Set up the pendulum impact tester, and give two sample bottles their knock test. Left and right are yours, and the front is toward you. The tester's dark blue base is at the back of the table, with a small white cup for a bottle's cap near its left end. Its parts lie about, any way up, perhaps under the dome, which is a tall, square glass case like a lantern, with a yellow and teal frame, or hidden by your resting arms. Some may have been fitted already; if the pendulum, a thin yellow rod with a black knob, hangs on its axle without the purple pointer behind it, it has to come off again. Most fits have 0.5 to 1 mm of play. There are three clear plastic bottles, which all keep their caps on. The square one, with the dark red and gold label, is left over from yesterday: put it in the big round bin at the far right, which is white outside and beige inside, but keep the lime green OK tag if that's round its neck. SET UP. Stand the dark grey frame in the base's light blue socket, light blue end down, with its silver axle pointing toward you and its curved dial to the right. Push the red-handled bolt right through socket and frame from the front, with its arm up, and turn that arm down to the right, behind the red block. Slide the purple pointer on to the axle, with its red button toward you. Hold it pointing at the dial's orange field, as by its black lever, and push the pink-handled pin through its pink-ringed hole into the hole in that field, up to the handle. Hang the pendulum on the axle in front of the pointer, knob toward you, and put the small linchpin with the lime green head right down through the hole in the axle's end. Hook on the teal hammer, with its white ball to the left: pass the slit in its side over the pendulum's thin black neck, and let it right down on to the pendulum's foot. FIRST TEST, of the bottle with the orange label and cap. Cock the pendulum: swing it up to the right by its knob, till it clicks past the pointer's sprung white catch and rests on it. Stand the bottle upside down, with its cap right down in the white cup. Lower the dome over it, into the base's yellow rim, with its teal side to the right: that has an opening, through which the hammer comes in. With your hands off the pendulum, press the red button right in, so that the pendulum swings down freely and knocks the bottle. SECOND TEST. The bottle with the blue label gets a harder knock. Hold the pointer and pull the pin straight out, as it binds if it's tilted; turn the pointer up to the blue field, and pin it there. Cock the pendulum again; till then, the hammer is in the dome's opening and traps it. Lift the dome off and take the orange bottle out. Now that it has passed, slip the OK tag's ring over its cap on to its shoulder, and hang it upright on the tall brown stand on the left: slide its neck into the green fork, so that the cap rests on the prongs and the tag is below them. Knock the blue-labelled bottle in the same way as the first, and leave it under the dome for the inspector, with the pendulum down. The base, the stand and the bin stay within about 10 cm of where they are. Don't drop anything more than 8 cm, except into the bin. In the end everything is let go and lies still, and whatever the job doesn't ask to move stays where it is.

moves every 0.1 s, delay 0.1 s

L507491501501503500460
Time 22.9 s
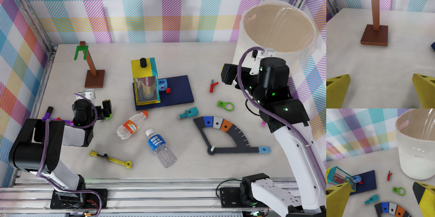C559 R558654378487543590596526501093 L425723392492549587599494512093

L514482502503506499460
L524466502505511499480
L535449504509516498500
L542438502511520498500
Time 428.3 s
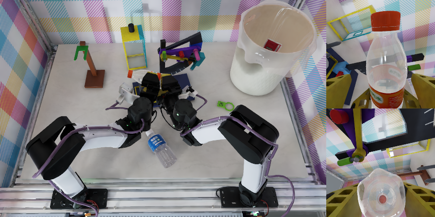C559 R494681391463492593473596497053 L486682392508507599524403505090

L500489513504501496500
L499490510504502496500
L499490507504502497500
L499491505504501497500
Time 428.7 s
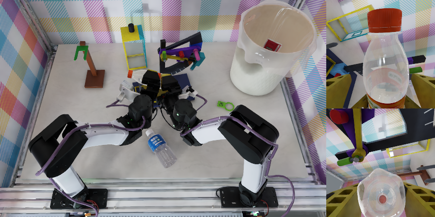C559 R494681391463492593473596497053 L486682394508507599523403505090

L499491505504501497500
L499491505504501497500
L499490505504501497500
L499491504503501497500
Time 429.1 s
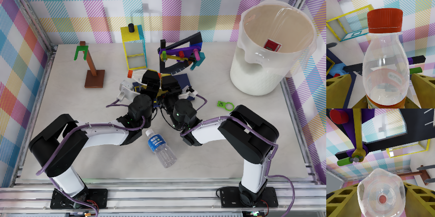C559 R494681391463492593473596497053 L486681394508505600522402504090

L499493503502501498500
L500497501
hold
hold
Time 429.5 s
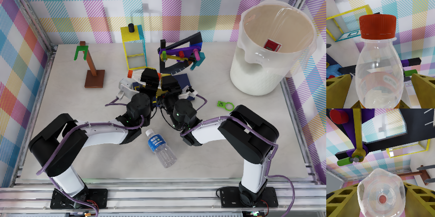C559 R494681391463492593473596497053 L486679395509503600520402501090

hold
hold
L499500500500500501494
L499500500500500501494
L499500500500500501488
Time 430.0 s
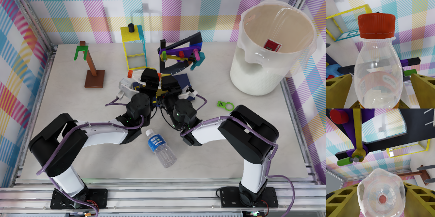C559 R494681391463492593473596497053 L486679395509503600520402501084

L500500499500500501488
L500501499500500501488
L500501499500500501488
L500500499500500500488
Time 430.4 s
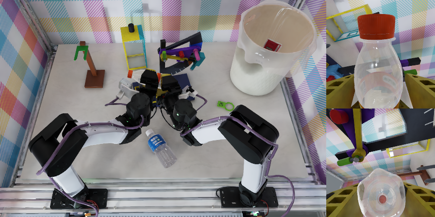C559 R494681391463492593473596497053 L486679395509503600520402501066

L500501499500500500488
L500501499500500500488
L500500499500500500488
R500503500 L500501499500500500488
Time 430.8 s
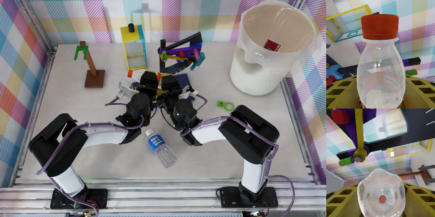C559 R494681391463491593472596498053 L486679395509503600521402501052

R500503500 L500501499500500500488
R500503500 L500501499500500500488
R500503500 L500501499500500500494
R500503500 L500501499500500500494
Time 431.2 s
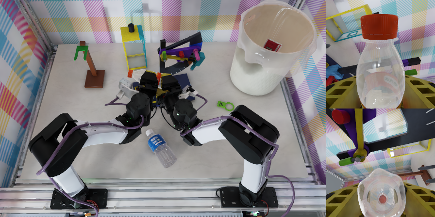C559 R494681391463491593472596498053 L486679395509503600520402501050

R500502500 L500501500500500500494
R500502500 L500501499500500500504
R500503500
R500502500
R500502500
R500502500
R500502500
R500502500
R500502500
hold
R500501500499500499540
R500501500499500499540
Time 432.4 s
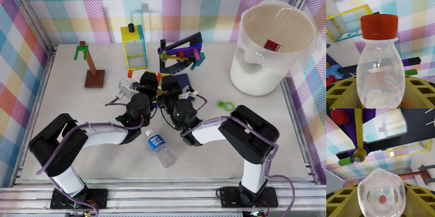C559 R494681391463492593473596497070 L486679395510503599520402501050

R499499501500500500522
R499495501
R499494501
R499494501
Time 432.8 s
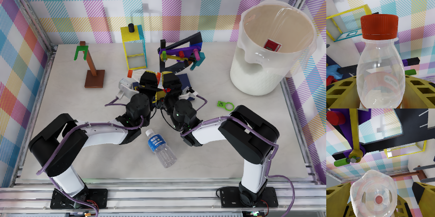C559 R494683391463494593474597496091 L486679395510502600520402501050

R499494501
R499494501
R499494501
R499494501
R499494501
R499494501
R499494501
R500495500
R500497500
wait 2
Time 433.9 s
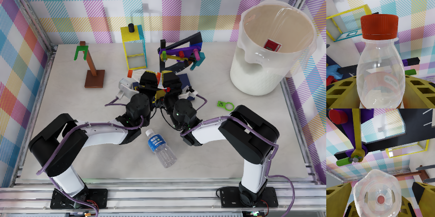C559 R494681391463493593473596497091 L486679395510502600520402501050

hold
hold
hold
hold
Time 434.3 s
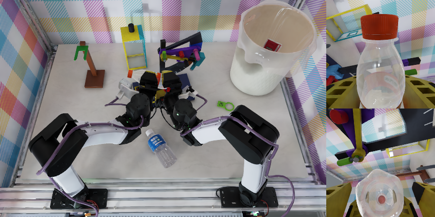C559 R494681391463492593473596497091 L486679395510503599520402501050

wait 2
R503501492
R507503485
R513505474
R517506465
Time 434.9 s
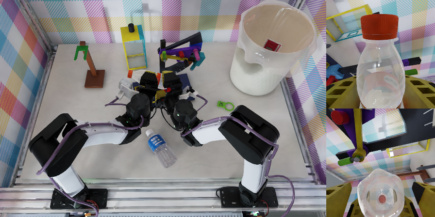C559 R495683389463493593473596497091 L486680395510503599520402501050

R521505464497501497500 L500500499502501503500
R525506469496503495500 L500501497503502507500
R530513488490504490500 L500503494506504512500
R530527503484505484500 L500504490509506516500
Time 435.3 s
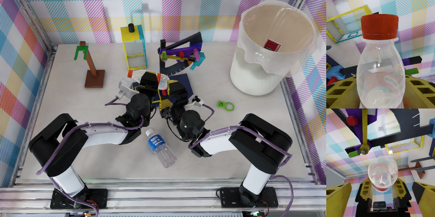C559 R500680379462493592473596496091 L485680394510503599527404500050

R532540511478505480500 L501503488511508518500
R534548513474504478500 L503500488513509519500
R533549507471503480500 L503497488515510520500
R533545502470502482500 L503495488516510520500
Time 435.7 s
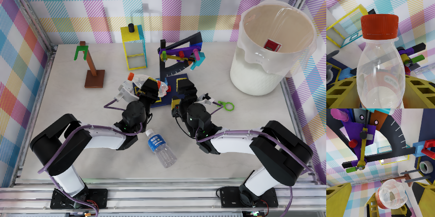C559 R511686385470515594488598481091 L486685391518500598547412491050

R534543497470502484500 L501494488516510520500
R535543495469502485500 L500493489516510519500
R536543493468503487500 L500492488516510519500
R536542491467504488500 L501494487516510520500
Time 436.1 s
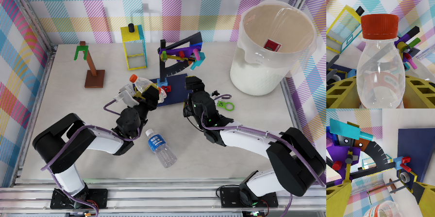C559 R521694388477539589499591459091 L486686387528495596564427477050

R535539489467505490500 L502495486516511520500
R535536487467505492500 L502495486516511520500
R534535487467506493500 L501495486516511520500
R534537487466506494500 L501494486517511520500
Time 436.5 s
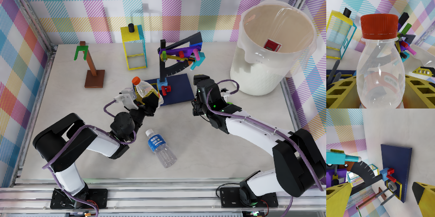C559 R531697391485560578500579439091 L486689384539493592576446464050

R531541487464507494500 L501495485517511520500
R531543486463507495500 L502495485517511520500
R530541487463508497500 L502495484516511520500
R530539488464509498500 L502494484516511520500
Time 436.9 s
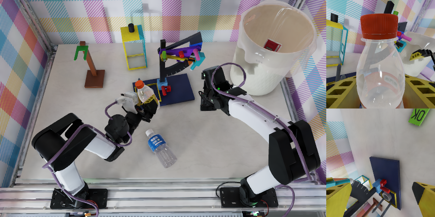C559 R539703395493578562497562421091 L486691380550494587581469451050

R529538488464510500500 L501493483517511520500
R528538486464510501500 L501490483517511520500
R528537483464510502500 L500487483517511519500
R526534479466510502500 L500486483517510517500
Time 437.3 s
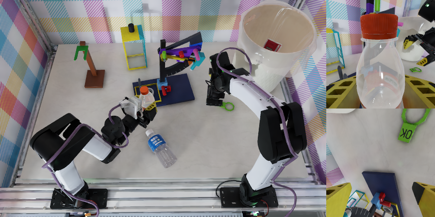C559 R548710401496591542488541410091 L487694377559497581580494441050

R519529474471508502500 L500490486513508514500
R516525472473507502500 L500496488510507513500
R514523471474507503500 L499496489508506511500
R514522474476507503500 L498495490508505509500
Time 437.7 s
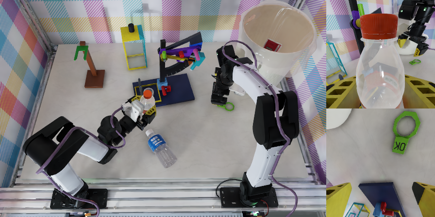C559 R553714403495596528481527406091 L487694374565499576576511435050

R513522473477507502500 L498495491507505508500
R510520472479506501500 L498495492506504506500
R508518473479506501500 L497494493505504505500
R509517473480506502500 L497493492505504505500
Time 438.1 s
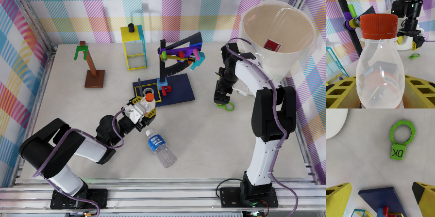C559 R556716403495598520477519405091 L488695373568501573572521433050

R511517473479506502500 L497493493505503505500
R510517472480506502500 L497494493505503504500
R507516472482505501500 L497495494503502502500
R503515471483504500500 L497495495
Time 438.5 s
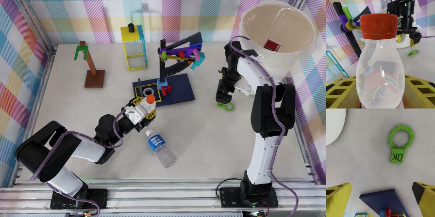C559 R559717404493599516473513405091 L488695372570504572568527432050

R502513471484503500500 L496492496502501498500
R502513473485503500500 L496491496503501498500
R501513473485503500500 L496490496503501497500
R501513473485503500500 L497490497503501497500
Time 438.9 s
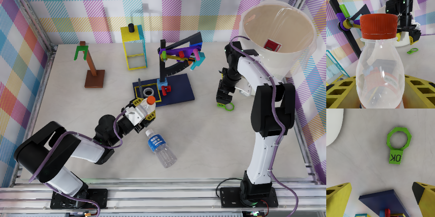C559 R559718403493599513473511404091 L487696371570505571568528432050

R502511475487502500500 L499490498503501497500
R502507479490501500500 L500492499502500498500
R502503484492501500500 L500493500
R502503488494501500500 L500494500
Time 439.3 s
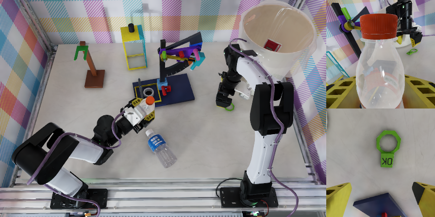C559 R559720398493600505471503404091 L487694370570503571568528432050

R502502492496500499500 L500497500
R501501496
hold
hold
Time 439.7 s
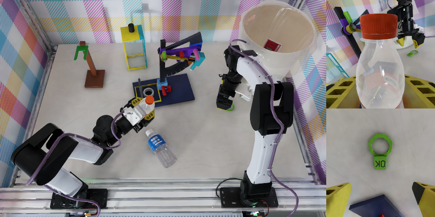C559 R559720396493600502471500404091 L487693370570502571568528432050

hold
hold
R502509501501501498494
R503518501500502496494
R504525502500502495488
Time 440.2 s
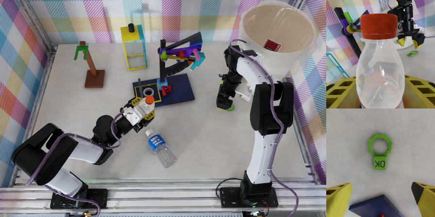C559 R559721396493600501470499405086 L487693370570501571568528432050

R505528503501502494488
R506521505503502494488
R506516507504501495488
R504513508504501496488
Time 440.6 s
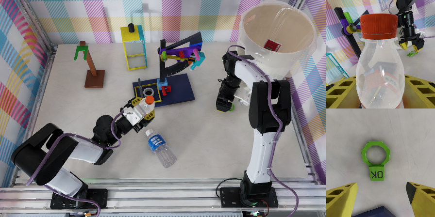C559 R560728395496600499468497405068 L487693370570501571568528432050

R504512507504500496489
R503513505503500496494
R503513504503500496500
R503513505503500496500
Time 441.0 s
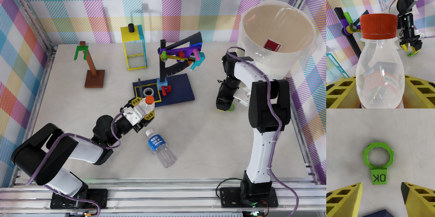C559 R560730396496600500468498405057 L487693370570501571568528432050

R503514504503500496500
R502514504503500497500
R502513504503500497500
R502510504503500497500
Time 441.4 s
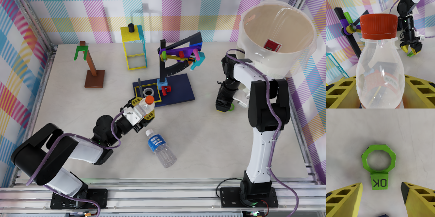C559 R561733396496600500468498405057 L487693370570501571568528432050

R502507504503500497500
R502506504502500497500
R502505503502500497500
R502505503502500497500
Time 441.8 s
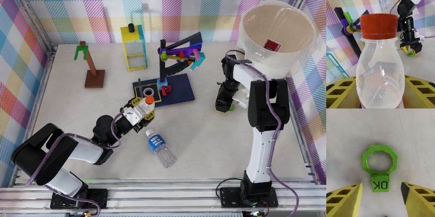C559 R561734396496600500468499405057 L487693371570501571568528432050

R502504503502500497500
R501502502
hold
hold
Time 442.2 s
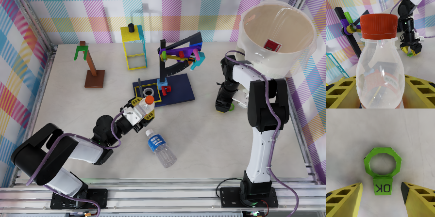C559 R561734397499600502468501405057 L487693371570501571568528432050

hold
hold
hold
R500500499500500500460
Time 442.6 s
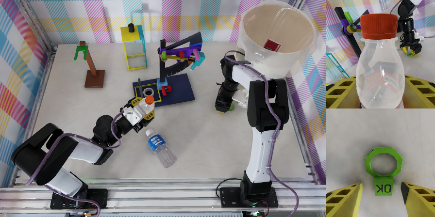C559 R561734397499600502468502405057 L487693371570501571568528432050

R500500499500500500460
R500500500500500500463
R500500500500500500476
R500500500500500500476
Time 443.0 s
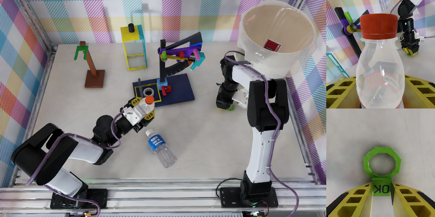C559 R561735397499600502468502405025 L487693371570501571568528432050

R499499500500500500476
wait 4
R500489500
R500478500
R499466499500498500490
R499455499501497500490
R494452496502490501490
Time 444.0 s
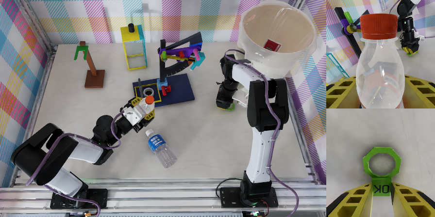C559 R561732397500600501468500405025 L487693371570501571568528432050

R490450491503483501490
R486452487504476500490
R484455487505472501490
R484458487505471501490
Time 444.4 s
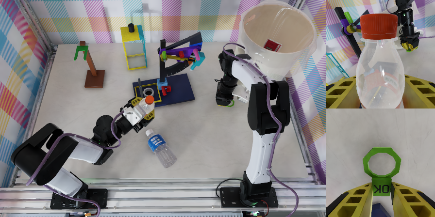C559 R556723394499600502484502401025 L487693371570501571568528432050

R486461486505470500490
R487463484505470500490
R487464483505469500490
R488466481504469500490
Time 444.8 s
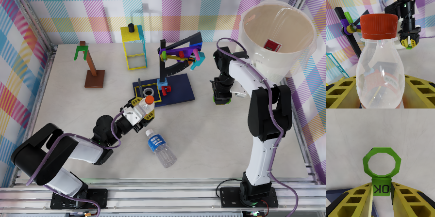C559 R551715391498600506511506401025 L487693371570501571568528432050

R489469479504469500490
R490471477503469500490
R489471477503469500490
R489470478504469500490
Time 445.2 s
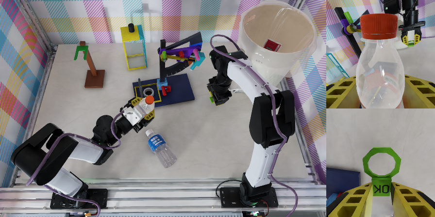C559 R547710386497600508538509408025 L487693371570501571568528432050

R489471477504469500490
R490472476504469500490
R491472476504469500490
R491473476505469500490
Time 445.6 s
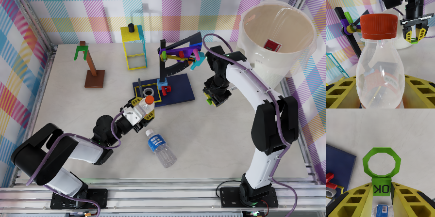C559 R542704380496599510562511422025 L487693371570501571568528432050

R491473476505469500490
R492474475505469500490
R492474476505469500490
R493475475505469500490
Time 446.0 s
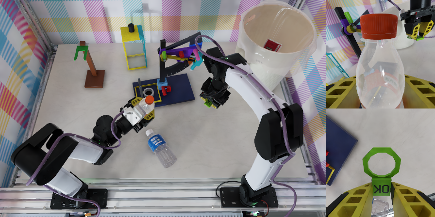C559 R539699374494599512581512443025 L487693371570501571568528432050

R494475475505469500490
R494476475505469500490
R495476475505469500490
R495477474505469500490
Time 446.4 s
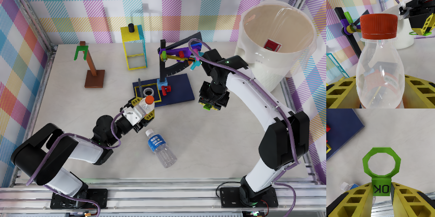C559 R537695367491599514594513468025 L487693371570501571568528432050

R495478474505469500490
R496479474506469501490
R496479474506469501490
R497479474506470501490
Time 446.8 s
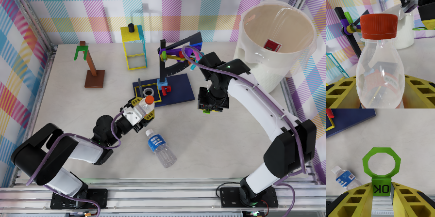C559 R536691361489598515599512495025 L487693371570501571568528432050

R496479474506469501490
R497481474506469501490
R497482474506469501490
R497482474506469501490
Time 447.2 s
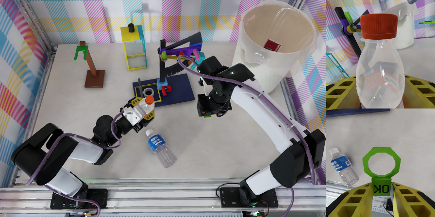C559 R535687354487598516597510523025 L487693371570501571568528432050

R497482475506469501490
R496481477506469501490
R496481478507469501490
R493480482507469501490
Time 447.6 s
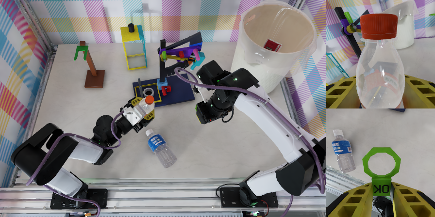C559 R534684348484597516587506549025 L487693371570501571568528432050

R491478486507469502490
R487475491508469502490
R483470496509469503490
R476467502509469503490
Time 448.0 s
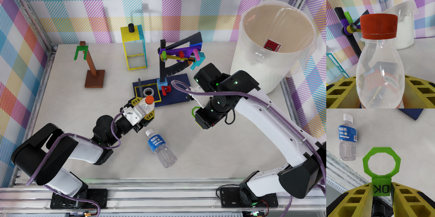C559 R532681345481597517570501571025 L487693371570501571568528432050

R473470507508470502490
R468473512507470501490
R465475514507470501490
R475479509506477502490
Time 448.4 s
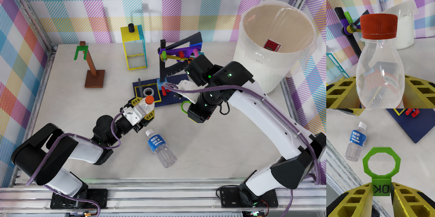C559 R523674350478596517549495587025 L487693371570501571568528432050

R474481509506478502490
R471481511506478502490
R469481512506479503490
R465486514506478502490
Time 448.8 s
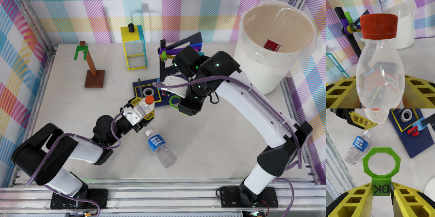C559 R514671355476596517532491594025 L487693371570501571568528432050

R465488513506478502490
R468487511506479503490
R472493508505481503490
R477496506504484503490
